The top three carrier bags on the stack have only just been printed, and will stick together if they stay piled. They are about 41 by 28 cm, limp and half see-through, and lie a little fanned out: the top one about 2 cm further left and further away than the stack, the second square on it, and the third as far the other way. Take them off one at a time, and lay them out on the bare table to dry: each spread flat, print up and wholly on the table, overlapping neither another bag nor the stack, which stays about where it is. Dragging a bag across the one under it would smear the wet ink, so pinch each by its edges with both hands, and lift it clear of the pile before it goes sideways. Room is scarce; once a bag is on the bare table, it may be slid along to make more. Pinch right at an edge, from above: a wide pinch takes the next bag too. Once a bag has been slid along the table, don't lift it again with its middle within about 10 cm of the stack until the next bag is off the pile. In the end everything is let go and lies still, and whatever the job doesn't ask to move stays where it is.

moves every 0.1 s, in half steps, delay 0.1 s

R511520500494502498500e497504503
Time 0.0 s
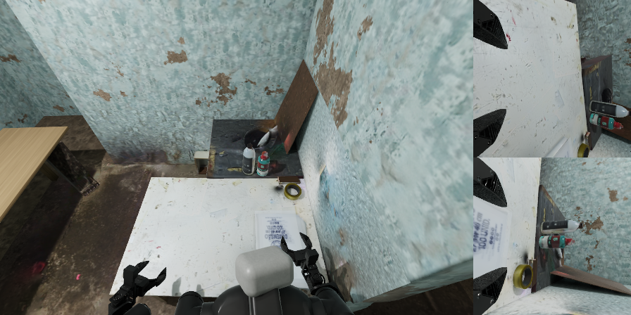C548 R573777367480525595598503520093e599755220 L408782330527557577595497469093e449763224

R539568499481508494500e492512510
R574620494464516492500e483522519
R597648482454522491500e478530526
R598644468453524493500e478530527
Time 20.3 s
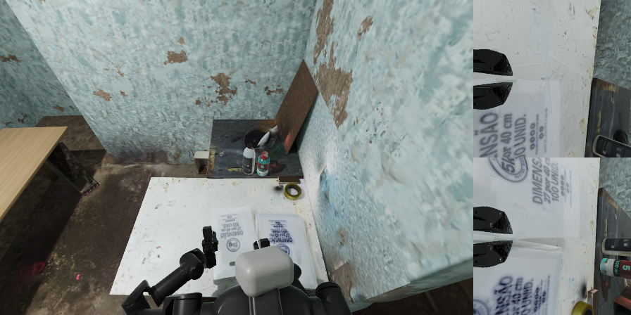C548 R532817368488563576599501515009e598774259 L462816383489564576599499515009e410752275

R484504502e504502521 L479508498
R484508502500498500492e510500524 L479510498
R481514503 L476514496
R476514501 L469518496498496499492
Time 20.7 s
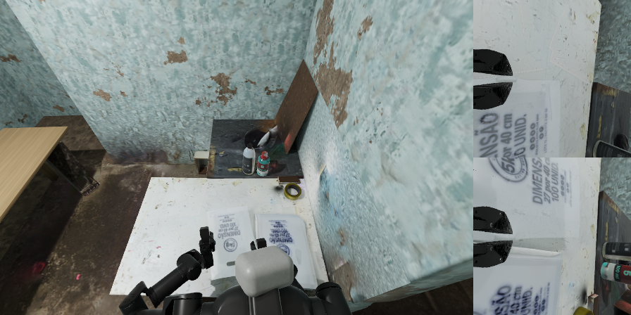C548 R528818369487563576599501516009e597774262 L458818382489564576599499515009e409750274

R475514503500498500492 L467518497
R484510502 L479512498
R485512500e504500521 L479514498
R482518501e505500524 L477518499
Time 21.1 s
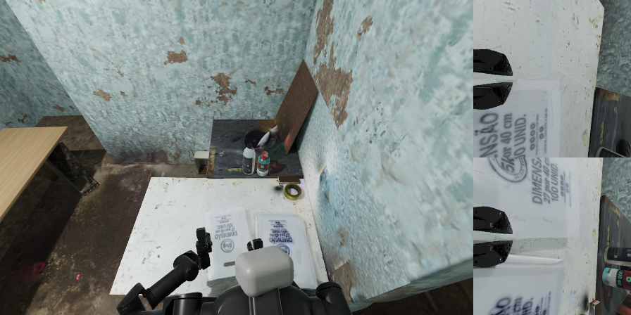C548 R524820369487563576599502516009e595775264 L453820382488564576599499516009e407749273

R480522502499496497492 L473522497
R480520500 L474522495
R487512501 L480516496
R489514500 L484516497499496502492
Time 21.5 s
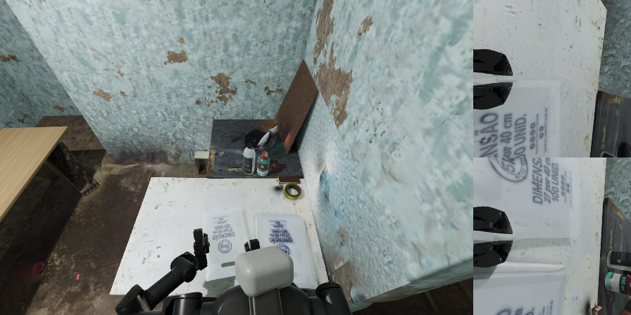C548 R520824370486564576598501518009e594775267 L449824382488564576599499517009e407748272

R488518502 L483518499
R489520500e505500519 L484520497
R489518500e510498524 L484520496
R491516501 L488518497
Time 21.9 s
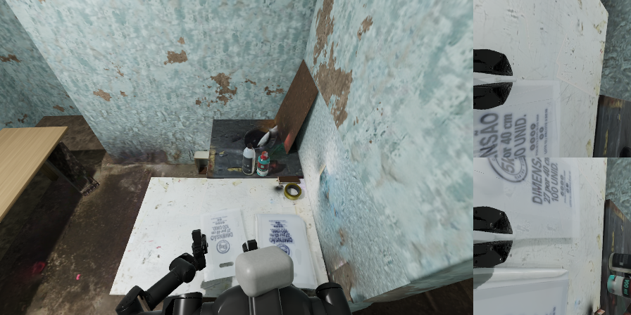C548 R517827370486564576598501518009e593775269 L447826382487564576598500518009e407749272

R494516500 L488518497
R496512500 L491514496
R498512499 L493514495
R498512499e511498515 L494514498
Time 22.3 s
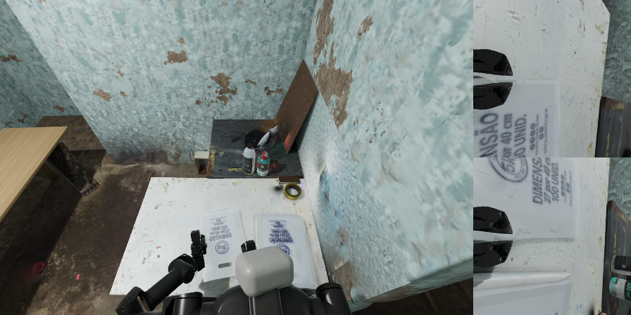C548 R515829370486564576598501518009e593775271 L445828382487564576598500518009e407749271

R498514499e512498518 L497516497
R500514500 L499514497
R500512500 L500514496
R501512498 L500512496
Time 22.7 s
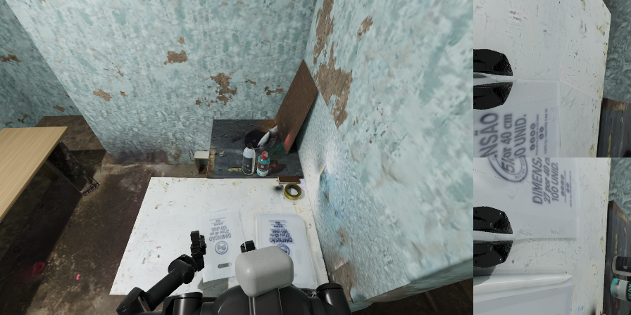C548 R515831370486564576598501518009e594775273 L444830382486564576598500518009e408750271

R500510500 L499512497
R500510500e508498512 L499514497
R498510499e509498515 L499514497
R500512500 L502512496
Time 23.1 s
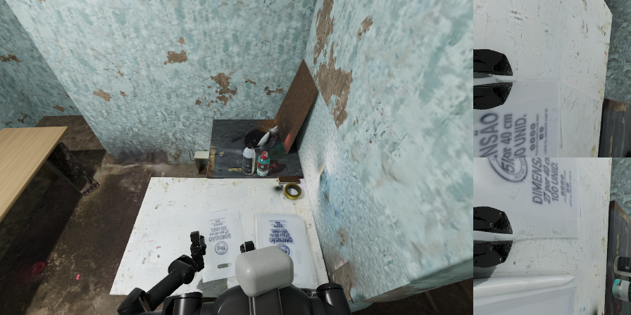C548 R514832370486564576598501518009e594775274 L444832382486564576598500518009e408750271

R501512498 L502512496
R499510497 L500514496
R498510499 L500516496
R498510499e507498514 L500514496
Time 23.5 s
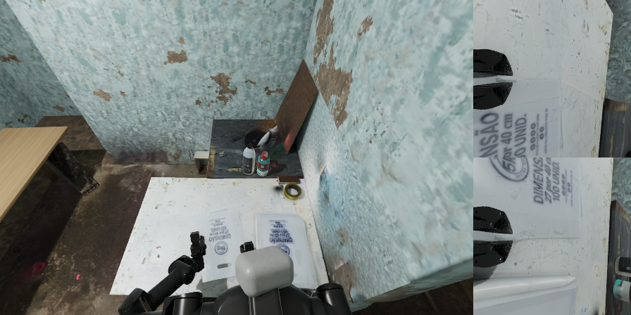C548 R514834370486564576598501518009e594775275 L444833382486564576598500518009e409751271

R501508498e508498512 L500510496
R503504499 L500508494
R503504499 L502508494
R503504499 L502508494
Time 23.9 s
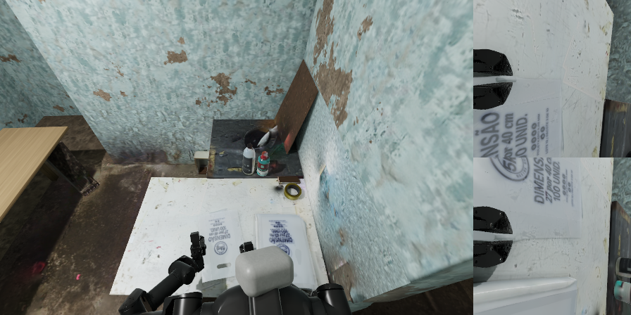C548 R513834370486564576598501518009e594775276 L444834382486564576598500518009e409751271

R503504499 L502506496
R503502499 L500504496
hold
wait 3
R502500501500500500517
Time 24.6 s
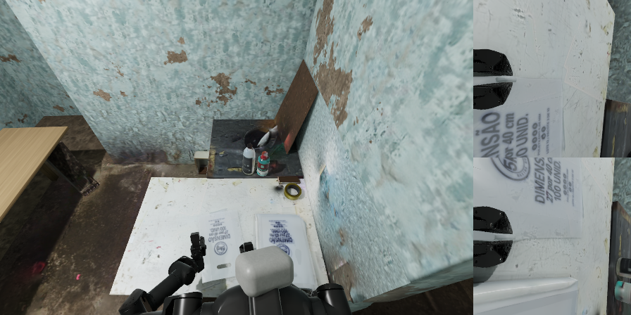C548 R513834370486564576598501518009e594775276 L444834382486564576598500518009e409751271

R502500501500500500517
R502500501500500500514
R496500500500498500506
R496500500 L504498502
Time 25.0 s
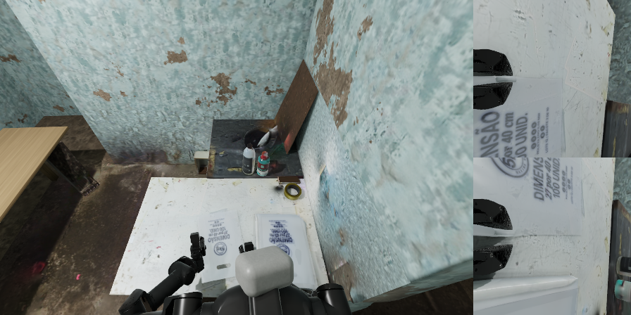C548 R514835370486564576598500518024e595775276 L443835382486564575598500519009e409751271

R496498498 L504498502
L504498502
hold
R498488499
R498476499
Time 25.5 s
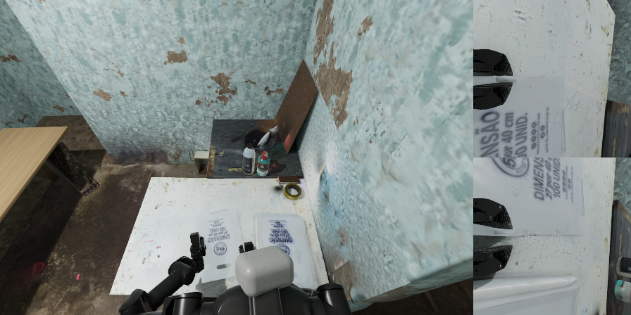C548 R514834370486564575598499519025e595775277 L443835382486564575598500519009e409751271

R497468501
R498466504
R498466504
R501466503
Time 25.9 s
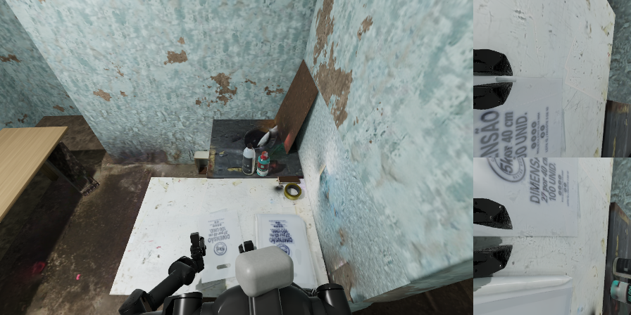C548 R514829370486564575598500519025e596775277 L443835382486564575598500518009e409751271

R501466503
R501472503
R508478501 L490500494500496500492
R518484499e526492506 L479500487500492500492
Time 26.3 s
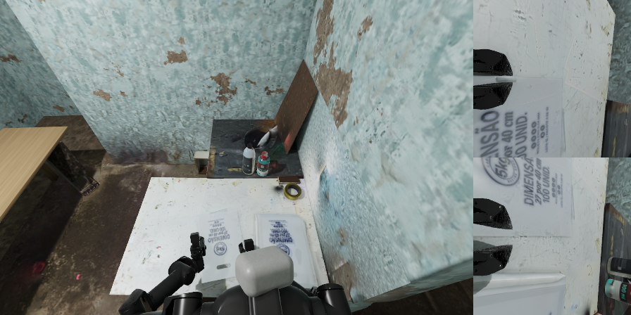C548 R514823370486564575598500519025e597774278 L443834381485564575598500519009e409751270

R524484499e530492506 L473500482500490500492
R522484499 L471500481500490500492
R522482499 L474500480500490500492
R519488497 L480502485500492500492
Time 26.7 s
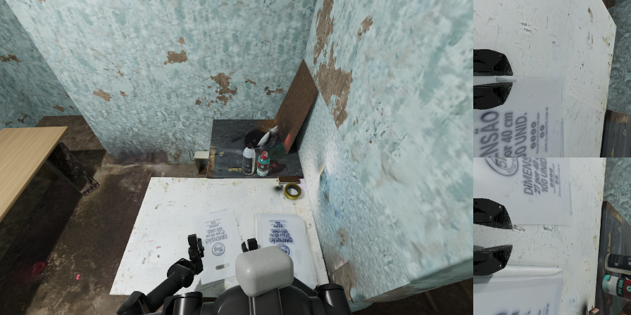C548 R519820370486564576598500519025e602773278 L438834378480564574597500526009e408750268

R519494497 L480502485500492500492
R522496494500502500500 L475500483500490500492
R528496496 L473500482500490500492
R526496496499502502500 L473500482500490500492
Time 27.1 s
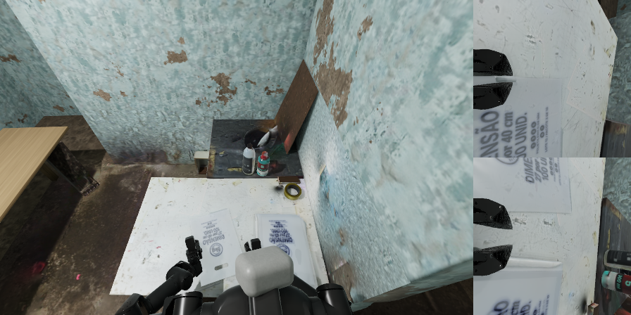C548 R524819369487564576598499518025e606772277 L434834375476564573595500532009e407750266

R528496496 L471500481500490500492
R519496495500502500500 L480502485500492500492
R519498497 L480502485500492500492
R521498496501502503500 L477500484500492500492
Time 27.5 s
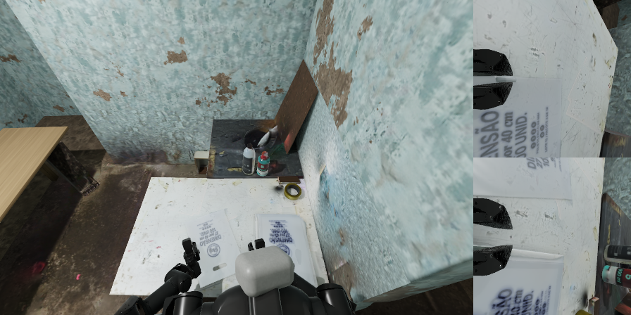C548 R528819368487564576599499517025e610770275 L430834372472564572593499537009e406749265

R528498496501504503500 L473500482498490499492
R528500495 L471500481499490502492
R526500494 L473498482499490502492
R519500495 L480502485500492500492
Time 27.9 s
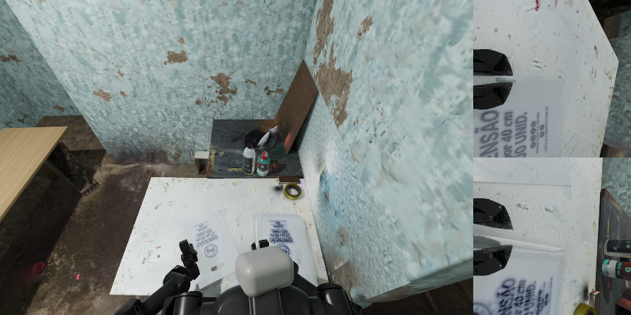C548 R534819368488563576599500515025e613769273 L425834368467564569590500543009e406748263

R519500497500502500500 L479500487500492500492
R523498497e509496484 L475500481500490500492
R526498494500504500500 L474500480500490500492
R528500495 L474500480500490500492
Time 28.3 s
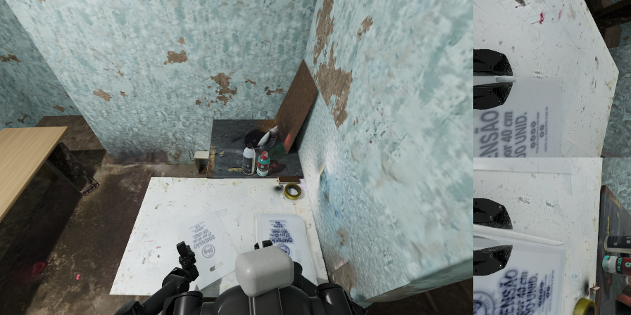C548 R538819367489563577599500514025e616767271 L421834366463564567587499549009e405747262

R528500496 L474500480500490500492
R520498498 L480500485500492500492
R519498495500502500500 L480500485500492500492
R522500494 L477500484500490500492
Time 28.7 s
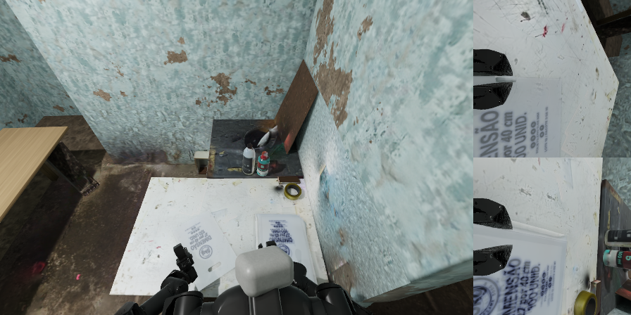C548 R543819366490563577599500513025e620765269 L417834363459564565584499554009e405746260

R526500496497502501500 L472502479499488502492
R526500496499502502500 L474500480499488502492
R528498496500504500500 L474500480500490500492
R519500495 L480502485500492500492
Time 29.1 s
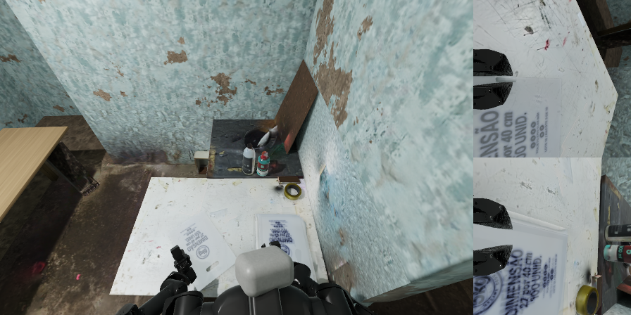C548 R548819365492564576599500511025e623763267 L412834359454564561580499561009e404746259

R519498497 L479502483500492500492
R524498495 L477500482500490500492
R528500495500502500500 L474502478498488499492
R528500496 L474500480500488500492
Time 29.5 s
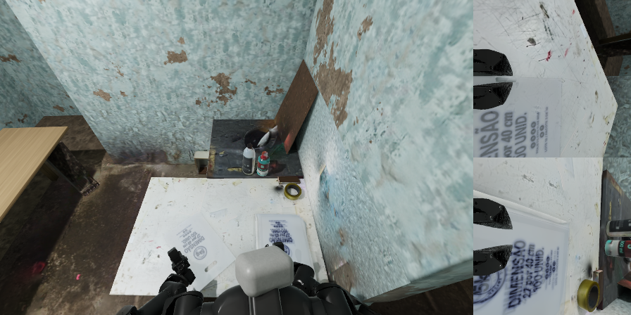C548 R553819365493564576600500510025e626760266 L408834355450564558575499566009e404745258

R526500496500502500500 L474498480499488502492
R519500495 L481500483499492502492
R518500494 L481500483500492500492
R522498494499502502500 L476502479500488500492
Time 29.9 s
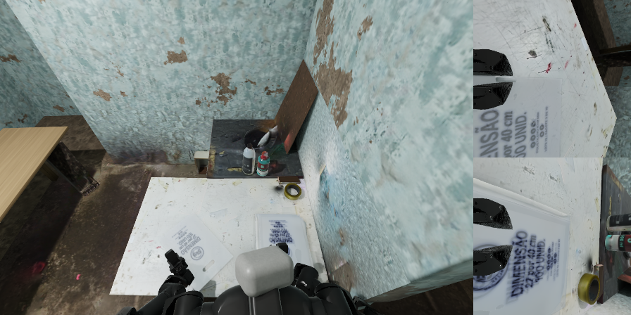C548 R558819364493564577600500509025e629758264 L404834352446564555571500570009e404745257

R528498496e510488482 L474500478500486500492
R500500500500500500500 L500500500500500500492
R500500500500500500500 L500500500500500500492
R492498499 L494498498
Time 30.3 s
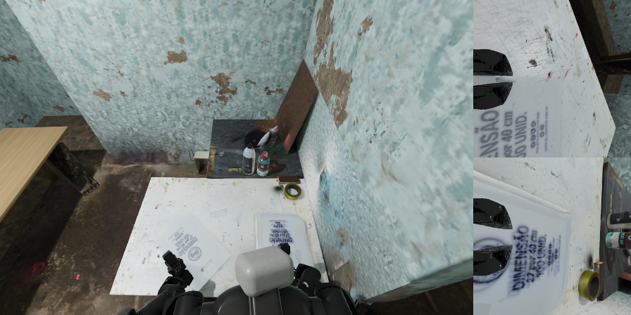C548 R558819363493564576600500509025e630757262 L402834351444564553568500573009e404745256

R506498500 L497500497
L499500497
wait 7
R498496506e497502497
R493486517505498504500e489508489
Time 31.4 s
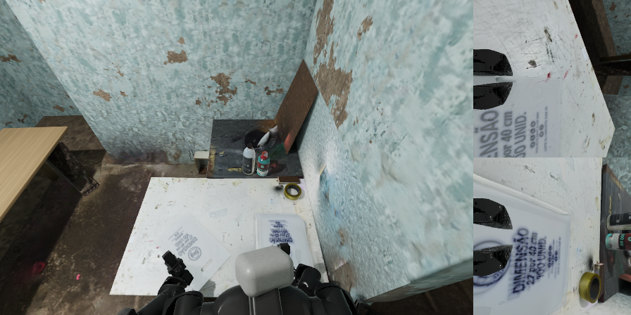C548 R558819364493564576600500509025e628758261 L402834350443564552568500574009e404745256

R486470533511496509500e480514476
R493462543515498511500e467520465
R506458548517498511500e458522454
R530462547516500509500e449522446
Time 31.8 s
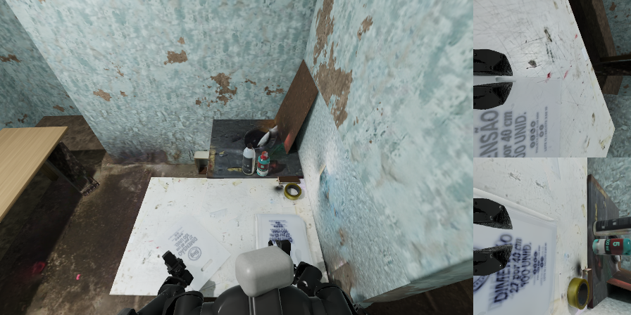C548 R555812372485555582599507514025e622761255 L402834350443564552567500574009e404745256

R559472540511504505500e443520439
R585488525506508500500e437514432
R611504505502510496500e434508429
R630524481496512494500e435500427
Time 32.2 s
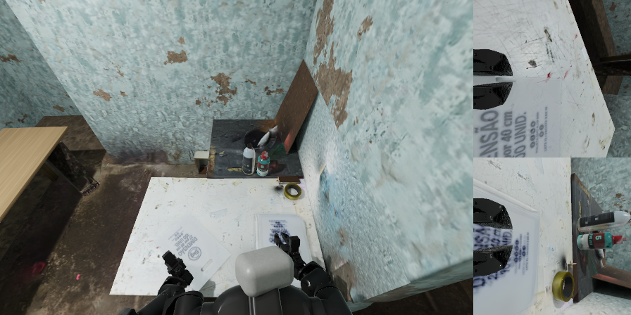C548 R569808377485550585599508513025e611764243 L402834350443564552567500574009e404745256

R642540458490514492500e436492430
R642552436485516489500e439488438
R633552421480516490500e445486444
R611546421482514492500e453484456
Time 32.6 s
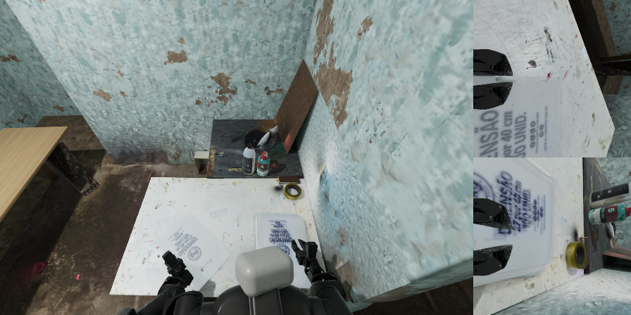C548 R596817366496559581600502504025e599763231 L402834350443564552567500574009e404745256

R585534432484510496500e464486467
R552522454490508498500e478492480
R525508482e492496492
R506502496
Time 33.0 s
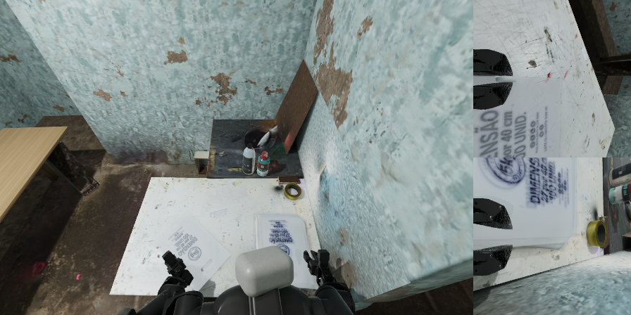C548 R607822356501564577600501499025e593761226 L402834350443564552567500574009e404745256

hold
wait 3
L490502492500494500492
L480502485500490500492
L477502482500488500492
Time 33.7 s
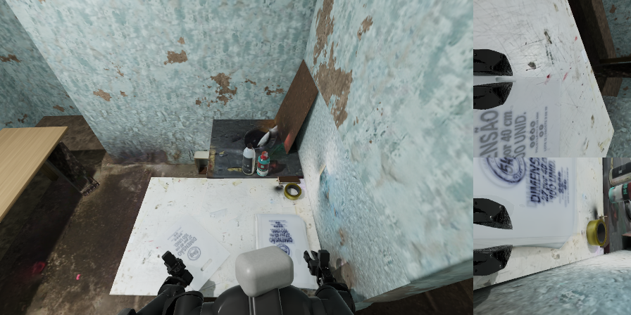C548 R607822356501564577600500498025e593761225 L400834349442564550565499576009e404745255

L476502479500488500492
L481502483500490500492
L482502481500490500492
L480502481500488500492
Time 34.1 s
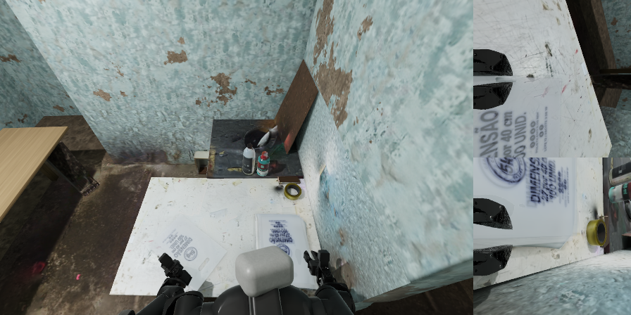C548 R607822356501564577600500498025e593761225 L396834345438564546559499581009e404745254

L477504477498486499492
L479502478500488500492
L483500484500490500492
L484502480498490499492
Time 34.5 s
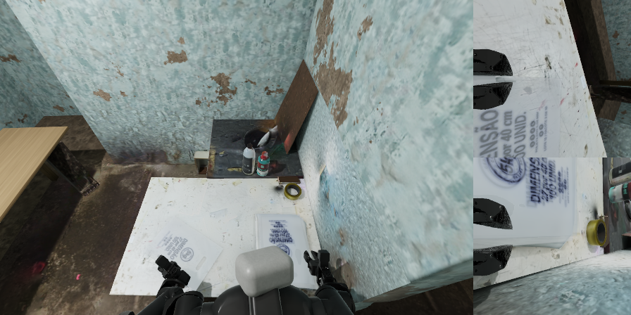C548 R607822356501564577600500498025e593761225 L392834341434564540552500586009e405745253

L483502478500488500492
L482502475500488500492
L483502473500486500492
L486500481500490500492
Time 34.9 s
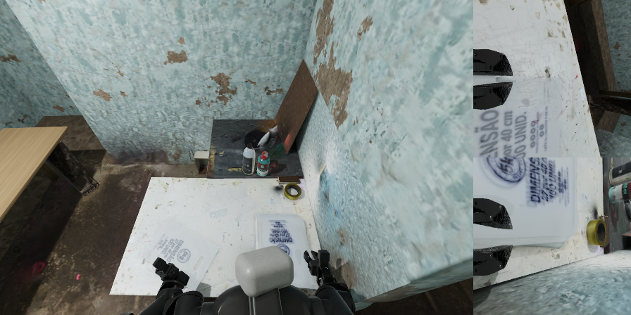C548 R607822356501564577600500498025e593761225 L388834336431564534544499590009e405745252

L491502481500490500492
L489502476500488500492
L487502473500488500492
L486502472500488500492
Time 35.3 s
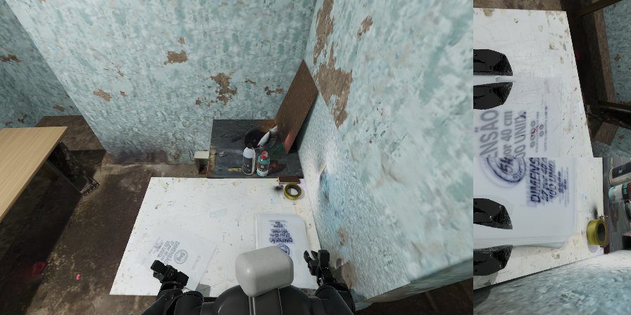C548 R607822356501564577600500498025e593761225 L386834332429564529536499593009e405745251

L489502480500490500492
L491502481498490499492
L489502476500488500492
L487502473500488500492e510508487
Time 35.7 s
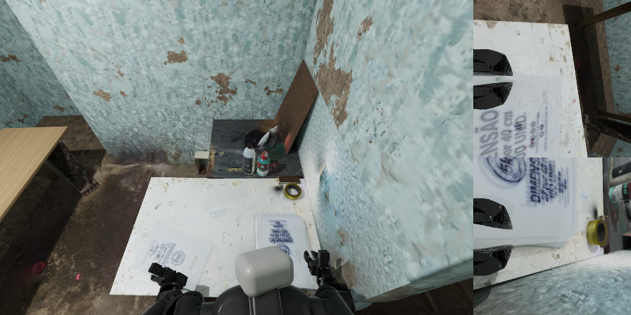C548 R607822356501564577600500498025e593761225 L383834328427564523529499596009e406746250

L488504471500488500492
L491500481500490500492
L491500481500490500492
L489500480500490500492
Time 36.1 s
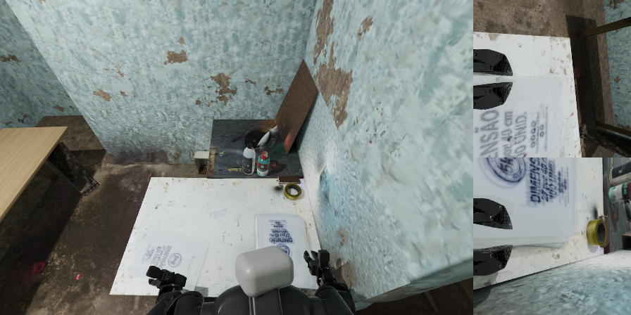C548 R607822356501564577600500498025e593761225 L381834323425564517522499598009e407747248

L490502478500490500492
L491502481500490500492
L493502482500492500492
L494502484500494500492
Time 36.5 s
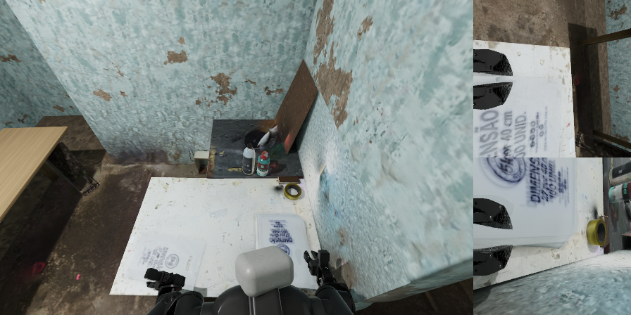C548 R607822356501564577600500498025e593761225 L379834319424564512515499599009e408747247

L495502487498494499492
L495502487498494499492
L494500489500494500492e512508488
L494502489e513510486
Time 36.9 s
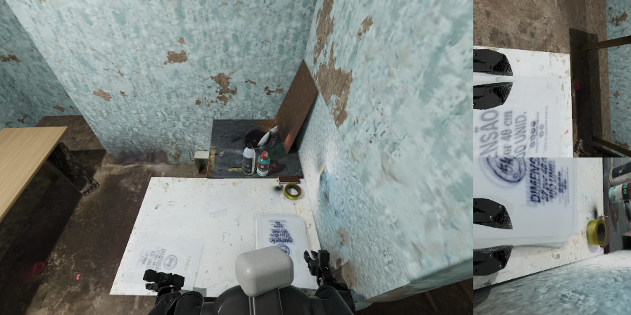C548 R607822356501564577600500498025e593761225 L378834317424564509511499599009e408747246

L496502490500494500492
L495500491
L497500492500496500492
L497500492
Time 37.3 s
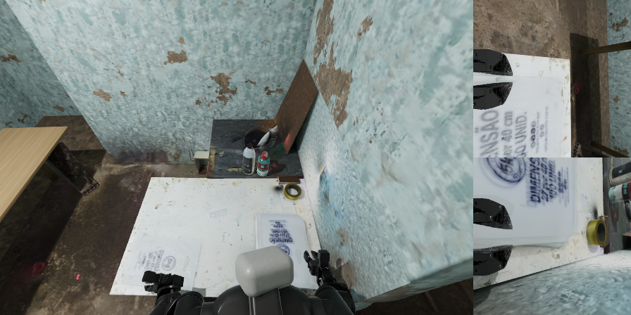C548 R607822356501564577600500498025e593761225 L377834315424564507508499600009e409748245

L497502492500496500492
L497502492
L495500491500496500492
L495500491500496500492e510508491
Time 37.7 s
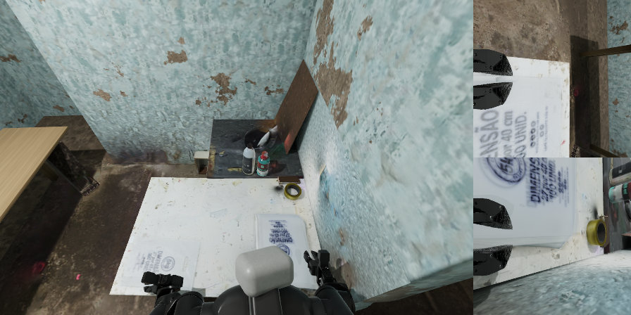C548 R607822356501564577600500498025e593761225 L377834314423564505506499600009e410748244

L497502492500496500492e511510489
L497502492500496500492
L495500491500496500492
L496500494
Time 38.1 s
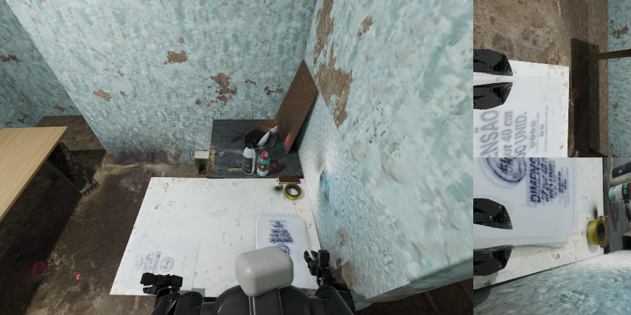C548 R607822356501564577600500498025e593761225 L376834312423564503503499600009e411749243

hold
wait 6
L500498500500500500517
L500496500500500500517
L508464506500502500514
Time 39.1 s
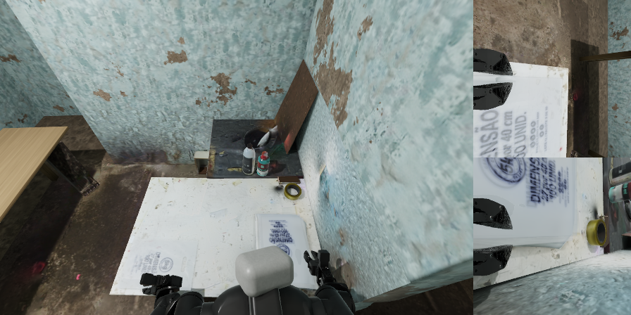C548 R607822356501564577600500498025e593761225 L376834311423564502502499600018e410748243

L514432513500504500507
L532428537502516501500
L549438553501524503500e512502477
L560448553500524500500e549534451
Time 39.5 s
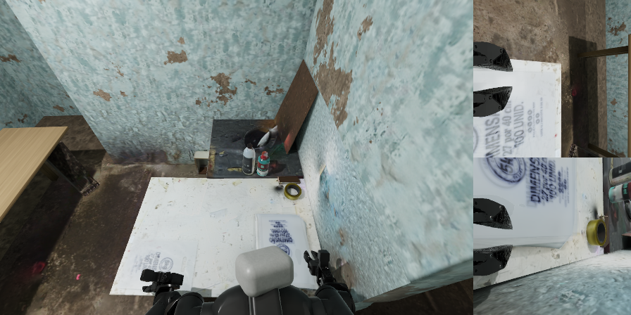C548 R607822356501564577600500498025e593761225 L382821318423563510513501599024e409745241

L560450549501520498500
L556446552503520499500
L558446553503520499500
L560446553503522499500
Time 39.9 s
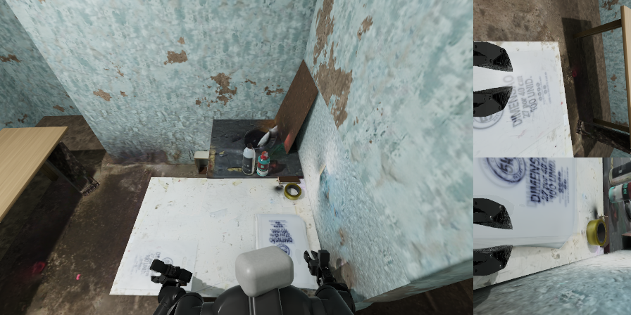C548 R607822356501564577600500498025e593761225 L395812327426564521528502596024e418752235

L559444555504522500500
L558442557504522500500e551542502
L561444556503522499500e562548508
L560442558503522497500
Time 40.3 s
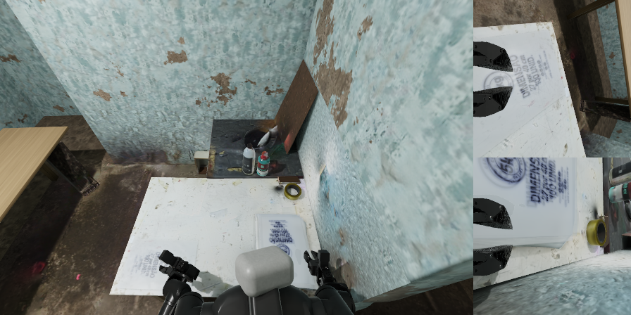C548 R607822356501564577600500498025e593761225 L407802337431564533544502590024e428760235

L558442559504522500500
L557440556504522500500e579552540
L559442555503522499500e594556550
L558440557505520498500
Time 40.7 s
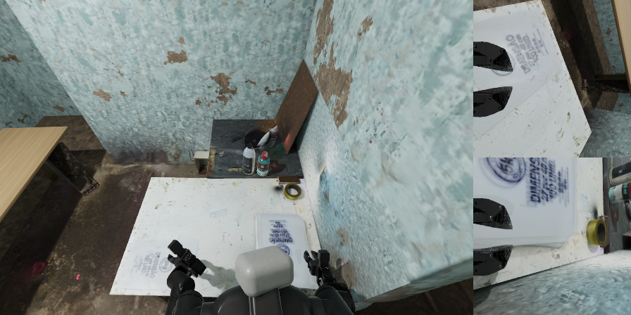C548 R607822356501564577600500498025e593761225 L419792348438565544559502581024e442769242

L558440559505520498500
L533462535504512500500
L509482515
L497496501
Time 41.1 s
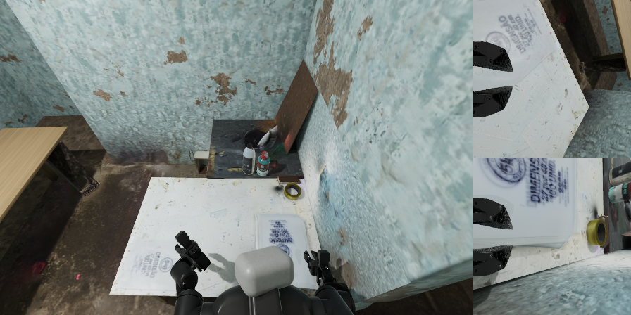C548 R607822356501564577600500498025e593761225 L427785355443564551566500575024e457776251

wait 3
L506500507501500498500e501502507
L526506520500504494500e503502514
L557516539502510490500e503504523
L586522558503518488500e505504530
